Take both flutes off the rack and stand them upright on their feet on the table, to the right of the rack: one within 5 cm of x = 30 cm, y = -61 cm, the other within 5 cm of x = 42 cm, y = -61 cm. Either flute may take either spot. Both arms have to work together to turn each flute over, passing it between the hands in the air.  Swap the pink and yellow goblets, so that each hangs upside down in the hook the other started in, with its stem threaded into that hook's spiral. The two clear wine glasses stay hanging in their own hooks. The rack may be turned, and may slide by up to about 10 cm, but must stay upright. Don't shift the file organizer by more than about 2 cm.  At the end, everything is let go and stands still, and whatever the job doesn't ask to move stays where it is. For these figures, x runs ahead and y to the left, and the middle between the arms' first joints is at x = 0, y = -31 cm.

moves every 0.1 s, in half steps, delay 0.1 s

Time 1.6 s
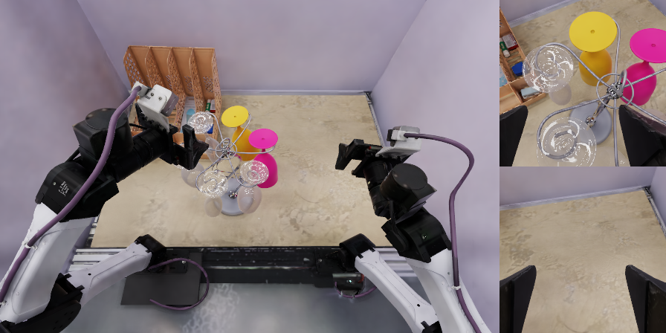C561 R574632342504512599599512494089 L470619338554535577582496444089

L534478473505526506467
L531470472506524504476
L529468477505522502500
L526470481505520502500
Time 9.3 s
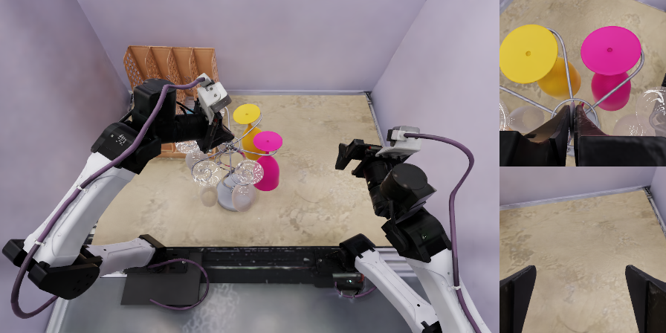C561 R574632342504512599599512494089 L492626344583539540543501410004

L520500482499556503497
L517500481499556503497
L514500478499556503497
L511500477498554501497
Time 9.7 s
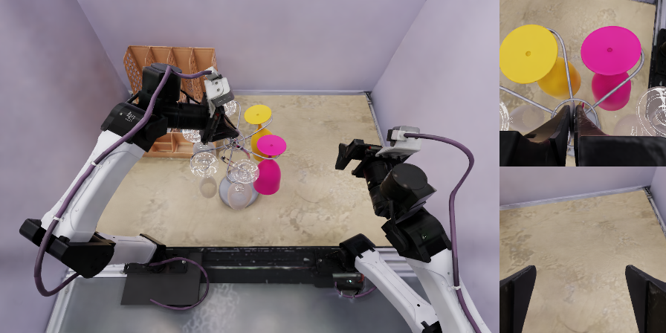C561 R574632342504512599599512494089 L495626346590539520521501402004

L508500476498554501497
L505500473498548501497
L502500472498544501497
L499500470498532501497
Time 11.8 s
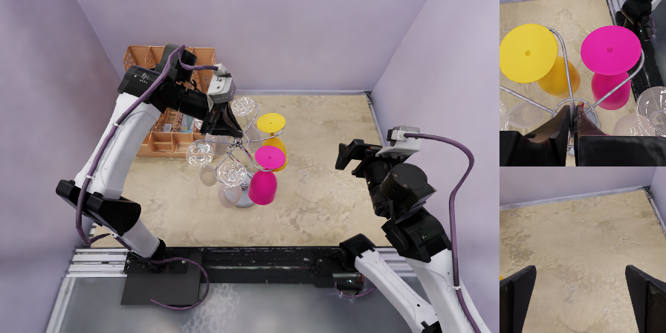C561 R574633342504512599599512495089 L497625344591539487485502401004

R444526513504458503500 L514502507
R430520516506448504500 L512502507
R421510516511442504500 L511502508
R409500514513436505500 L510502506500500500527
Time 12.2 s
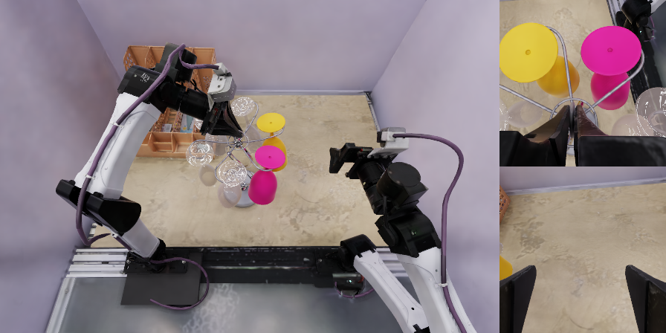C561 R569639344489516598599513509089 L497625344591539487486501401004

R408498515515434504500 L510502506500500500527
R412498515515434504500 L495488509500496500523
R416496514515432504500 L483472510504492500500
R422492508516434506500 L457462507508484494500
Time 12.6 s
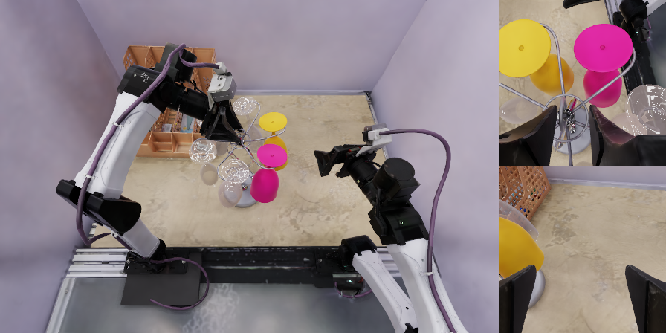C561 R558643347463514592592517535089 L496624343591539487487498401030

R425488505518434505500 L436462502508476489500
R442484499517448503500 L440474500506478490500
R447486496519448502500 L450476488511484486505
R451490495520446504500 L464480486515488480505
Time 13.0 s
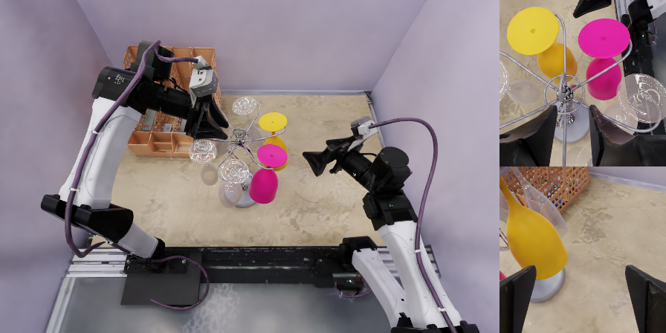C561 R549645350440512579579520558089 L488620342592538497498498400030

R453496494518442505500 L461496488511488477505
R455502493518438505500 L458492491515486475500
R458502487517438503500 L450476484520482468500
R465508483515440504500 L442468477523478465500
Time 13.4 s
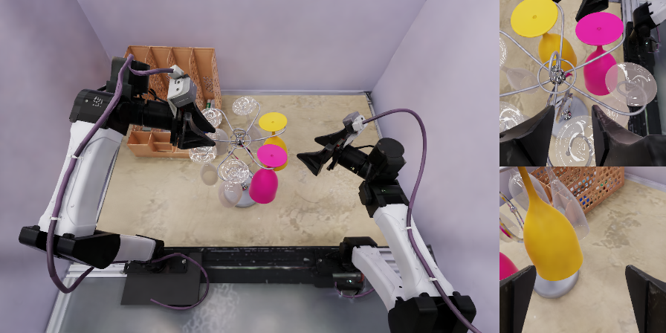C561 R543648352422508563563521575089 L480621338594532507508498400035

R472498478517450503500 L452470479521482470500
R478504477517452503500 L453462471524482471500
R482510476514452502500 L452464470522480472500
R488512479512460501500 L457482479515482475500
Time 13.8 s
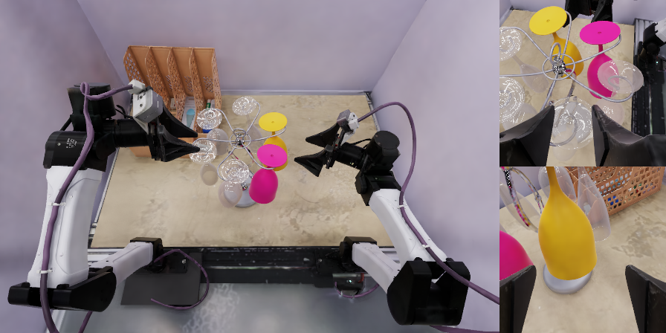C561 R540650351410504543543520588089 L471618332596518523523502403035

R491514480510466502500 L459496471517478476500
R492510479510470502500 L463510464518474478500
R494506483509478500500 L472536478515476480500
R498504487504486500500 L486534489516482483500
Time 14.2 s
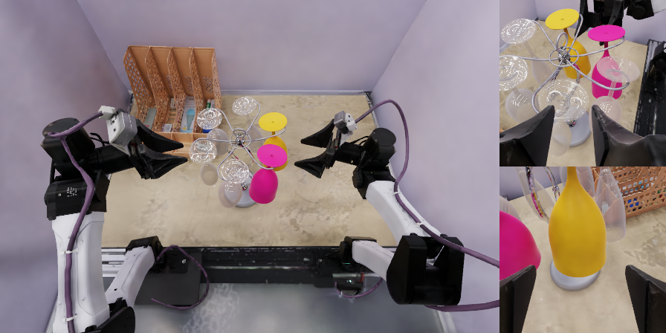C561 R538652350404502528528517594089 L464621326591505540540501408035

R499500489503494501500 L499514503515494490500
R501498493 L496520520509492491500
R502500495 L495520518512490492500
R502504495 L496530515512488492500
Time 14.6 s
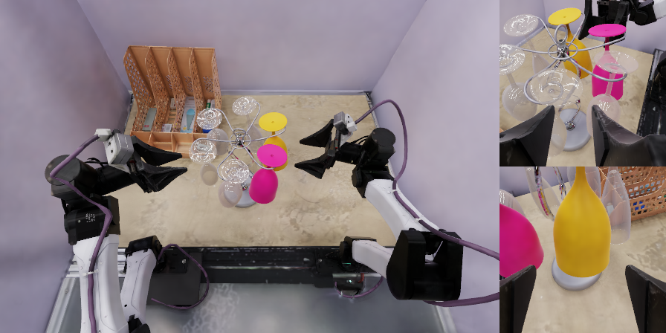C561 R538652349403501525525515596089 L464625323590499544544500410035

R500504496 L494522516511490495500
R500504496 L496514520511490495500
L496512520511490495500
L496520520511490495500
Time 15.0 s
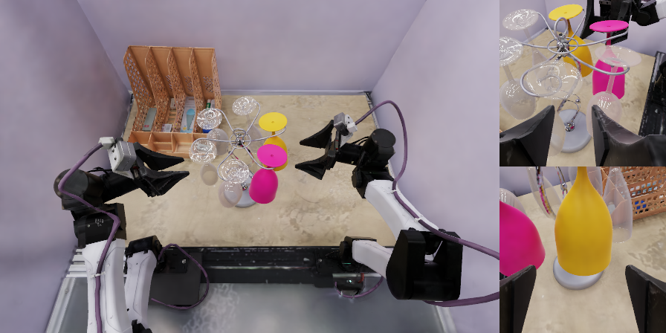C561 R538653348403501525524516596089 L464629323589496545545500411035

L496520520511490495500
L496518520511490495500
L498518519509490496500
L497512517509492496500
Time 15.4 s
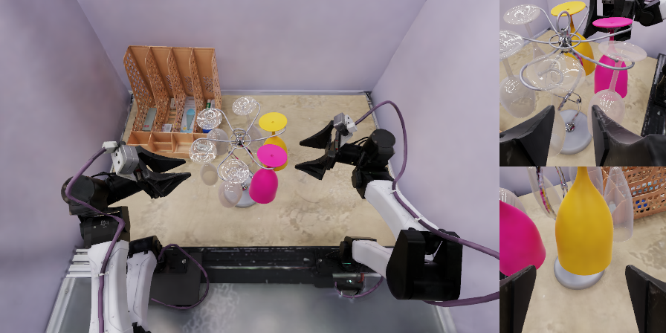C561 R538653348403501524524516596089 L464632324588494546546499411035

L497508517510492497500
L495506518510492497500
L495504518508492498500
L494504516508492498500
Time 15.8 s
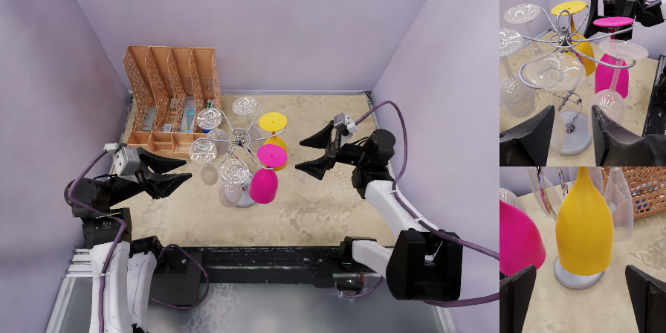C561 R538653348403501524524516596089 L464633324588493547547499412035

L494504516508492498500
L495504513509494500500
L497500508507496501500
L499496503507498501500
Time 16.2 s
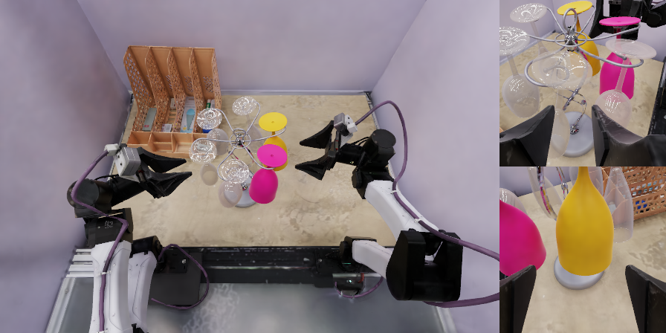C561 R538653348403501524524516596089 L464634326587492549549500413035

hold
hold
hold
hold
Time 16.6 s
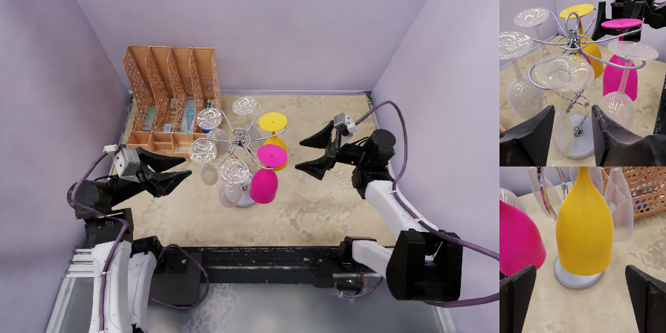C561 R538653348403501524524516596089 L464634326586490550550502413035

hold
R485512505501498497500
R471524509
R450538515502498495500
R438548523501498493500
R454540524502502495500
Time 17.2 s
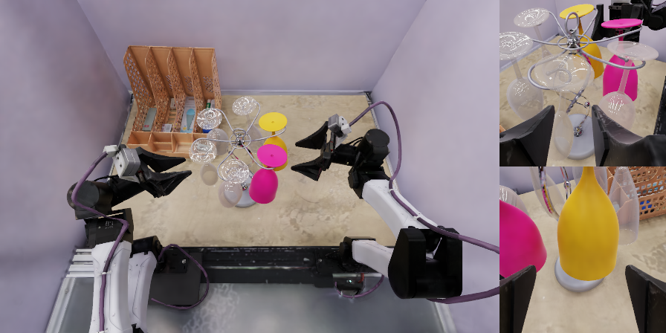C561 R534655348402502522522515596089 L464634326586490550550502413035

R459528526505506496500
R462514527505506497500
R463508520507504497500
R466506521505504497500
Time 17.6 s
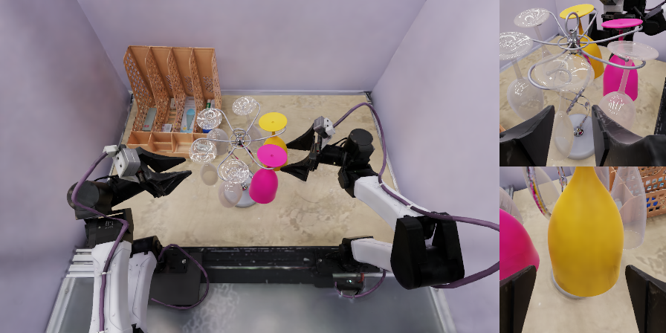C561 R527660350402504521522516596089 L464634326586490550550503413035

R471498523506504499500
R468496522506504499500
R473494522506502499500
R475488521509502500500
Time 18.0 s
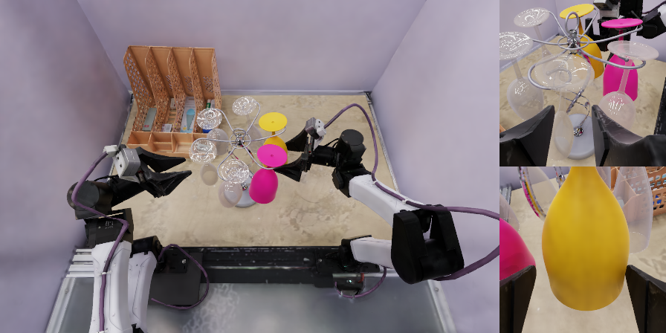C561 R523662350403505522522517596089 L464634326586491550550503413035

R477482522509502500500
R473480522509502500500
R473478522512502501500
R475480521510502502500
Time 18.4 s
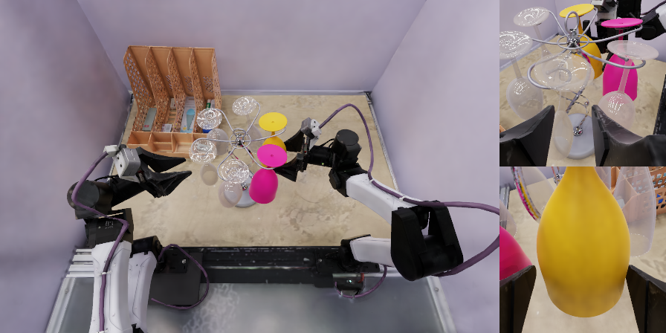C561 R521663351403506522523517596089 L464634326586491549550502413035

R481482520510502502500
R484480519510500502500
R488478517509500500500
R490478516509500500500
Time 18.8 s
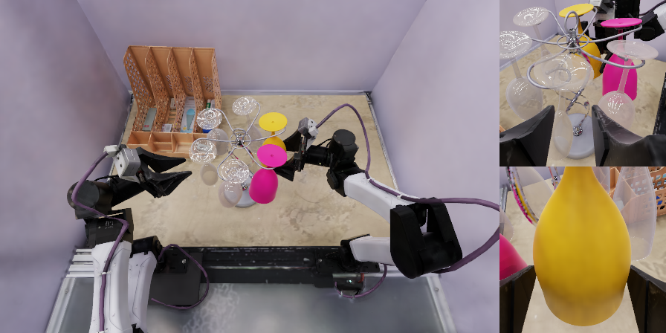C561 R519663351403506523524517596089 L464634326587491549550502413035

R490478516509500500500
R489480514507500501500
R490486511
R495494507
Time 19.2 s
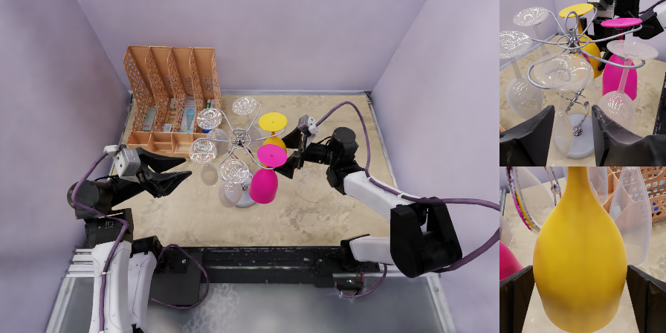C561 R519661353403505523523514596089 L464634326587491549550502413035

R497498504
hold
hold
hold
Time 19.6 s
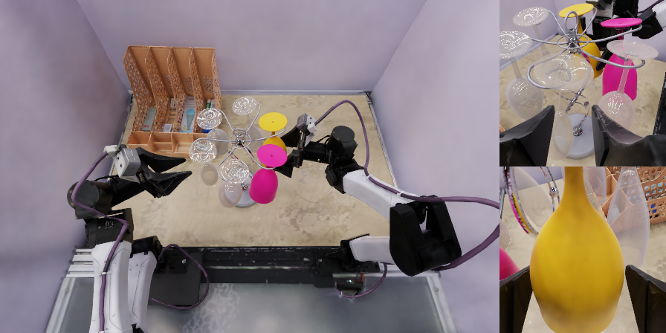C561 R518660354403505523524514596089 L464634326587491549550502413035

R500500500500500500475
R500500500500500500475
R500500500500500500482
R500500500500500500485
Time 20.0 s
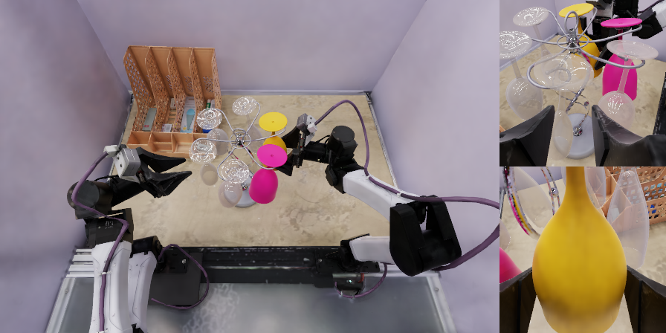C561 R518660354403505523524514596080 L464634326587491549550502413035

R500500500500500500485
R500500500500500500485
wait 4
R500492500
R498486501500498500490
R506480504501496497490
R513478505
R522484500
